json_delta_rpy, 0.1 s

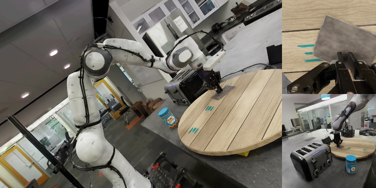R 641 -62 71, 1 -4 -100, -100 -1 0, 15. Camera 112 -680 432, 27 95 -15, 72 -30 -62

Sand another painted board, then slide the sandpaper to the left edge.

{"arm": {"position": {"x": -4.6, "y": -0.8, "z": -0.3}, "grip": 0.16}}
